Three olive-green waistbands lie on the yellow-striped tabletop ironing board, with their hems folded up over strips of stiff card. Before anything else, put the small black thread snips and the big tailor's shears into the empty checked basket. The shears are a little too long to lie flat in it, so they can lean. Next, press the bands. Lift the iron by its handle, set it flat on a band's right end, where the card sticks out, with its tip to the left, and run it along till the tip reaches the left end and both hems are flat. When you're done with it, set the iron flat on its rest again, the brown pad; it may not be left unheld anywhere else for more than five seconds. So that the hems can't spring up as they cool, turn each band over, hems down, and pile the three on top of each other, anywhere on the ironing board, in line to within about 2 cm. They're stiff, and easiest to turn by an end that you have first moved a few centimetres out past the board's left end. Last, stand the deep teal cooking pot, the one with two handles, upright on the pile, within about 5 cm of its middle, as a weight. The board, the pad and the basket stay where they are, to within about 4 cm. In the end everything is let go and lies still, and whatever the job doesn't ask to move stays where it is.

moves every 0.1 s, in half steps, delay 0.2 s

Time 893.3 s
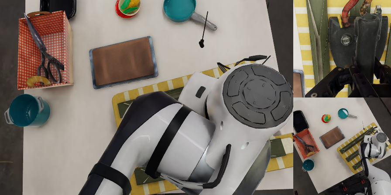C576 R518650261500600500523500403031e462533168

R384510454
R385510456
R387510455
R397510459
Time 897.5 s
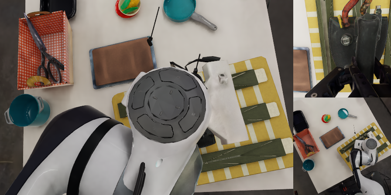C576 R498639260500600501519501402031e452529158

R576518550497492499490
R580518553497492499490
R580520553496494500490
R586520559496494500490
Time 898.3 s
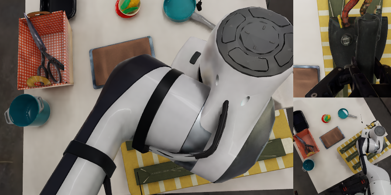C576 R518638273500600501519501402031e463535172

R574524551496494500490
R580526553496494500490
R583528556498494501490
R580528555498492501490
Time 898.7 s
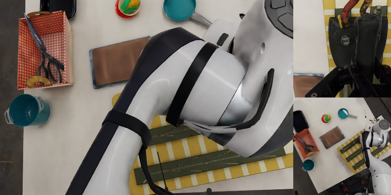C576 R528638279500600501519501402031e469539179

R580538555498492501490
R577548552497492499490
R562562543496494500490
R547574534496494500490
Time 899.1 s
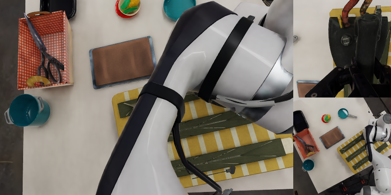C576 R538638285500600501519501402031e475545185

R532576523496494502490
R522572515496494502490
R516562511498492501490
R514554507500492500490
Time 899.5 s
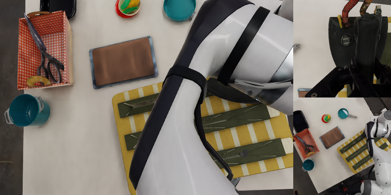C576 R543644289499600500519500402031e479551190

R497542503501494497490
R480536500501494497490
R452534495501494497490
R426532484501494497490
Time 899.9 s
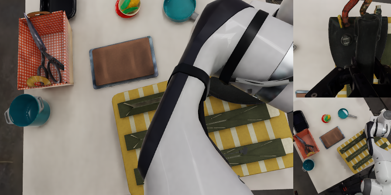C576 R543647289499600499519499402031e480553192

R405530476
R394524467
R391520460
R394520457
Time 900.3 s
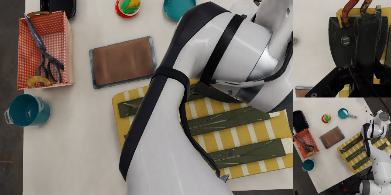C576 R535649290499600500521500402031e477550191

R397520453
R400520454
R400520454
R400520456
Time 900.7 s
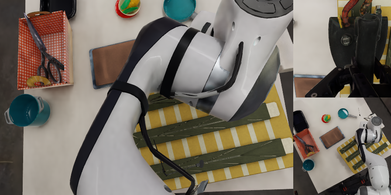C576 R520649288498600499521499402031e470544186

R398520457
R398518457
R398518457
R401516458
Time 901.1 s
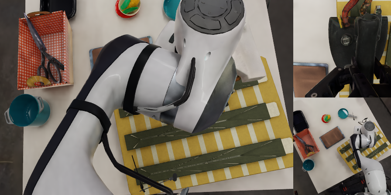C576 R506649284498600499521499402031e465539182

R404516459
R408516459
R419516463
R428516466
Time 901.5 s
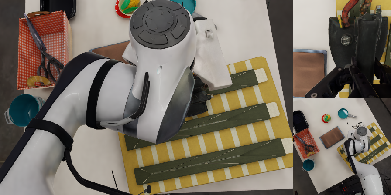C576 R492649281499600498521499402031e459536177

R441516469
R451516471
R461516475
R467516479
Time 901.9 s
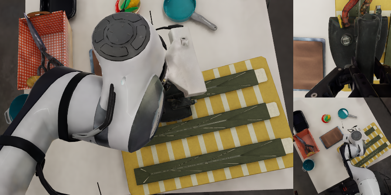C576 R482649278499600498522498402031e456534174

R478502484
R485488485
R488462488
R490440487
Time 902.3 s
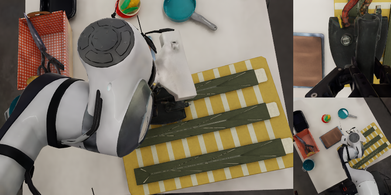C576 R478649277500600498522498402031e454533172

R489450485
R490468487
R490490491
R491506493
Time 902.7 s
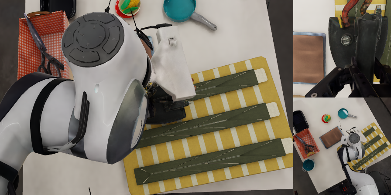C576 R478642276501600500521500402031e453531168

R491514495
R496514495
R499510498
R503506501
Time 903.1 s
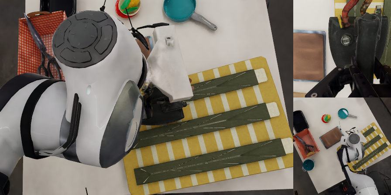C576 R477640275500600500521500402031e452531167

R504502505
R503502507
R503500507
R501500506
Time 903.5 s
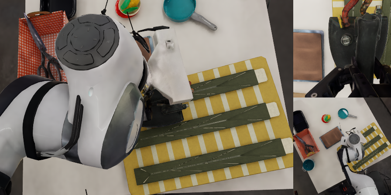C576 R477641274500600499521499402031e452531167

R501500506
R500502504
hold
hold
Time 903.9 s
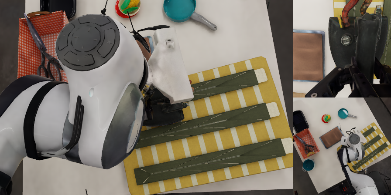C576 R477641275500600500522500402031e452531167

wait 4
R484500524
R468504551500502500490
R464504557
R456506576500506500490
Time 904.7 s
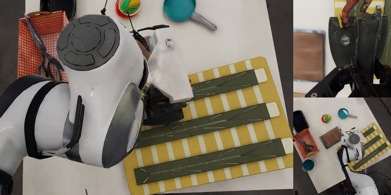C576 R476642276500600500522500403031e452531168

R453506583497508499490
R460504578497508499490
R464504577497508497490
R467502571494506496490
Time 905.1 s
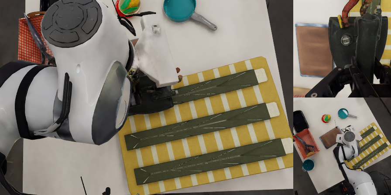C576 R469642285498600502522502402031e453533173

R471502565493506494490
R471502563493506494490
R465508570493508494490
R459514577493508494490
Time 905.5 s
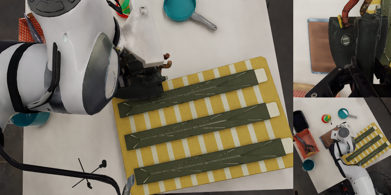C576 R463643295497600503521503402031e454537181

R461518576493508494490
R463538575493508494490
R466554572493506494490
R471564565493506494490
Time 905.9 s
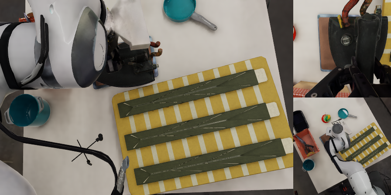C576 R456644305497600502519503402031e455542189

R477580553493506494490
R482588545493506494490
R488588538495506493490
R494568531497506493490
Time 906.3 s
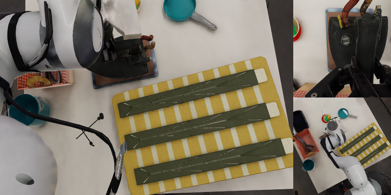C576 R451653313497600501518502402031e455549198

R499558522499504492490
R503548516499504492490
R503544512500504491490
R503540507499504492490
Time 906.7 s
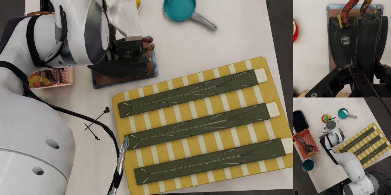C576 R449663316496600500517501401031e455555204

R502538506499504492490
R501534502499504492490
R501530502499502492490
R501528502499502492490
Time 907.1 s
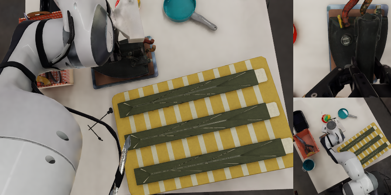C576 R450668317496600500517501401031e456558206

R501528502498502490490
R501526502498502490490
R501522502498502490490
R501516502499504492490
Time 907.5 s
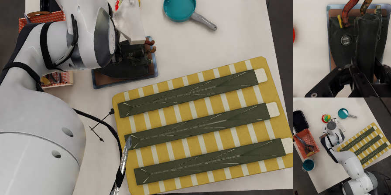C576 R450671317496600500517501401031e456559207

R501512502499504492490
R503510501499504492490
R502510499499502492490
R502510499499502492490
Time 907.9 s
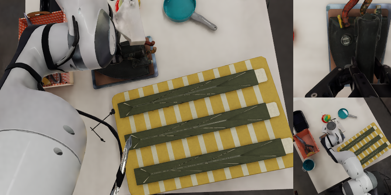C576 R449672317496600500517501401031e456559207

R500510500499502492490
R500508500
hold
hold
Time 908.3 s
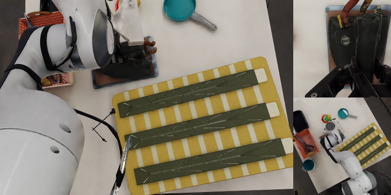C576 R450673317499600500516500401031e455560207

hold
hold
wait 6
R502502499498500501533
R502502499498500501533
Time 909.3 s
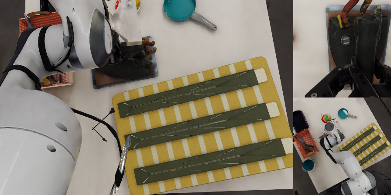C576 R449673318500600500515500401031e454560208

R502502499498500501533
R497514488496498502523
R492526477494498502514
R491532474494498502500
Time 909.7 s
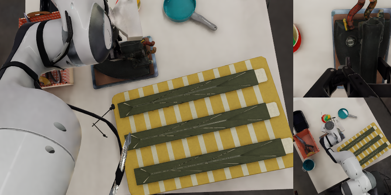C576 R451670320501600502514502401055e454560208

R490528476494498502500
R490522482
R492510492
R495502498
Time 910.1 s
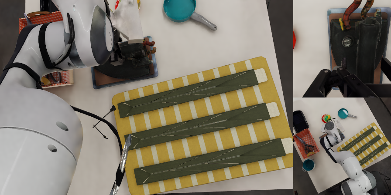C576 R450672318500600500515500401064e455560208

R494498502
R497496503
R497496503
R503460501
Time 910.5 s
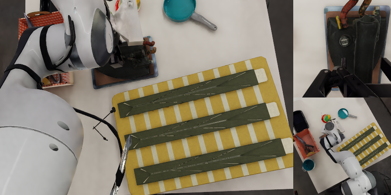C576 R450674317500600499516499401064e455560208

R506424498
R526418475
R545424448
R559444424496498502500
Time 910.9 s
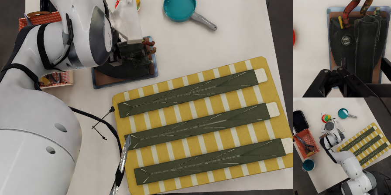C576 R450670318500600501516501401064e455559206

R547466427
R547478423
R549484422
R556486417
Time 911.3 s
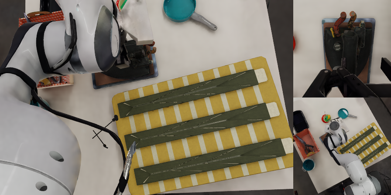C576 R458662312500600501516501401064e457552200

R547486432
R550486428502498499500
R551486428
R554486424
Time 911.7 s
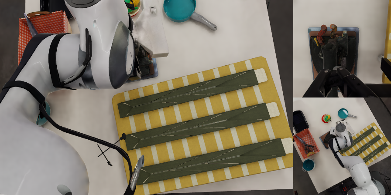C576 R467661303500600499517499401064e459547194

R556486423
R557486425
R556488428502498499500
R556490428
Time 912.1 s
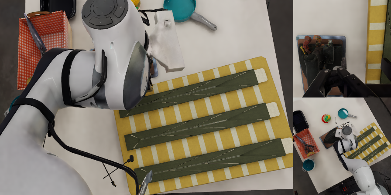C576 R475660294500600499518499402064e460542188

R560490426
R562492423
R566492421503498501500
R551492437
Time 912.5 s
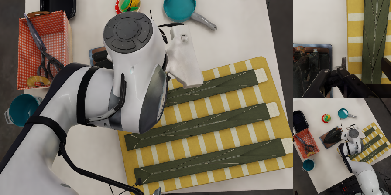C576 R484660284500600499519499402064e460539182

R551492437
R553492436
R558492432
R549492442
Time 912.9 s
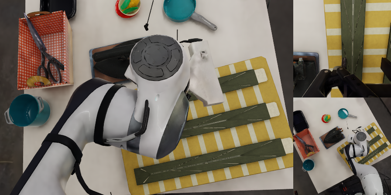C576 R493661275500600499520499402064e461536177

R544492446502500499505
R537492454502498499505
R531492460
R528492464
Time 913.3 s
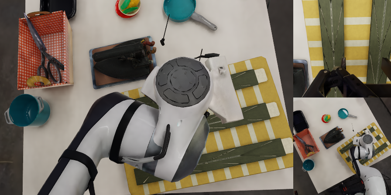C576 R501661266500600499521499402068e461534173

R524490470
R520490476
R515490480
R514492483
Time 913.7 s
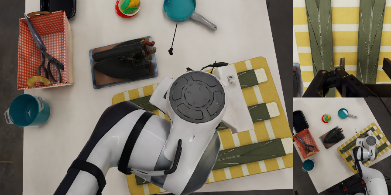C576 R505661261500600498522499402070e461533171

R514492483
R516492482
R513492486
R509490490
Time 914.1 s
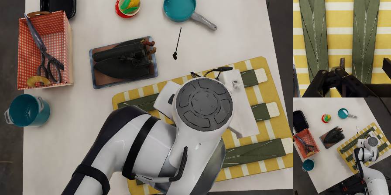C576 R507661259500600499522499402070e461533170

R504490494
R503490497
R501490497
R501490497
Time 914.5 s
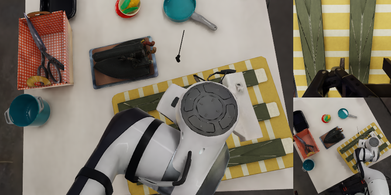C576 R508661258500600499522499402070e461533169

R501492497
R501494497
hold
hold
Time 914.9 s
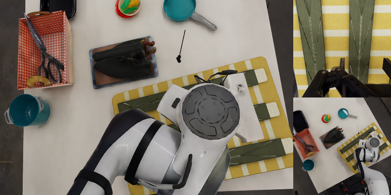C576 R509660258500600500521500402070e461533169

hold
hold
hold
hold
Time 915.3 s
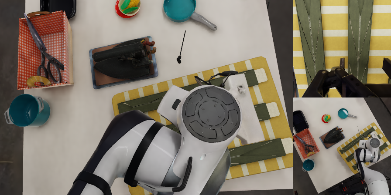C576 R509660257500600500521500402070e460532168

hold
hold
R501520502
R501534502
R501544502
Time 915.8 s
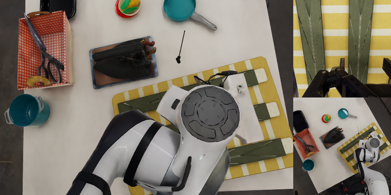C576 R508660257500600500521500402070e461532168

R502538504
R502536506
R502532506
R504530505
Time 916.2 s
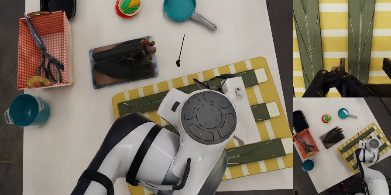C576 R508664257500600500521500402070e461533170

R504530505
R504526505
R504526505
R504526505
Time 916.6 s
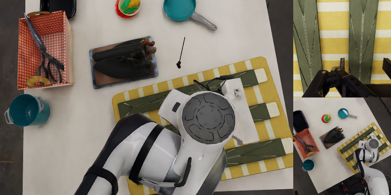C576 R508667257500600500521500402070e463534171

R503524503
R503520503
R503516503
R504512505
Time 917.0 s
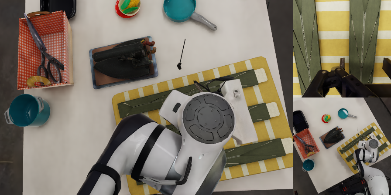C576 R508670257499600500521501402070e464535173

R504510505
R503508503
R505506502
R506502504
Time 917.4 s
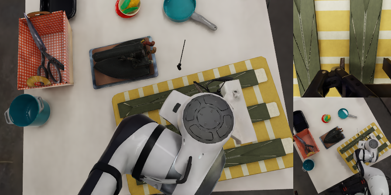C576 R508671257499600500521500402070e464535173

R504500505
R504498505
R502498506
R502498504
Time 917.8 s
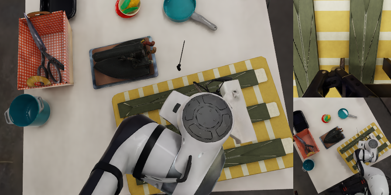C576 R508672257500600500522500402070e464535174

hold
hold
hold
hold
